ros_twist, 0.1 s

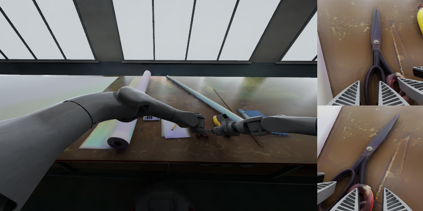R 529 -368 35, 54 20 -82, 25 -97 -7, 37. L 531 -282 37, 49 -36 -80, -32 -92 22, 26. Base. Camera 54 27 639, 81 0 -59, 0 -100 0

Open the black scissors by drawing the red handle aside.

right_twist: {linear: {x: -0.006, y: -0.003, z: -0.007}, angular: {x: -0.01, y: 0.00, z: 0.02}}
right_gripper: {position: 0.036}
left_twist: {linear: {x: -0.001, y: -0.003, z: -0.012}, angular: {x: 0.00, y: 0.00, z: 0.00}}
left_gripper: {position: 0.026}
cmd_vel: {linear: {x: 0.000, y: 0.000}, angular: {z: 0.00}}
